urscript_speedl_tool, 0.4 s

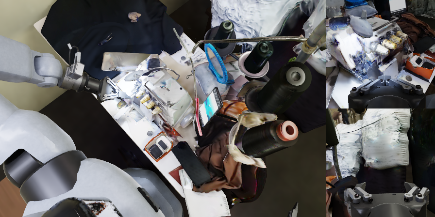R 407 733 -43, 49 29 82, 86 3 -52, 90. L -121 847 336, 80 59 -9, -11 0 -99, 0. Camera 973, 0 94 33, 100 0 0

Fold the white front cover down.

speedl(in_tool([0.000, 0.000, 0.000, 0.00, 0.00, 0.00]), a=5) # right
rq_move(0) # right
speedl(in_tool([0.027, 0.015, 0.074, 0.00, 0.02, 0.01]), a=5) # left
rq_move(255) # left
